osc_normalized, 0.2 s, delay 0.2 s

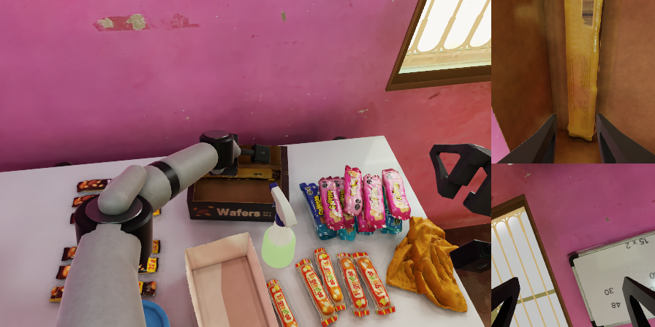R 281 -266 415, 92 2 -39, 12 93 34, 89. L 607 36 62, 37 -6 -93, -92 15 -37, 34. Camera 11 62 778, 64 -8 -77, -13 -99 0

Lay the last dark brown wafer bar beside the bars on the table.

[0.000, 0.000, 0.000, 0.000, 0.000, 0.000, -0.98, 0.010, 0.008, -0.005, 0.009, 0.016, -0.003, 0.26]
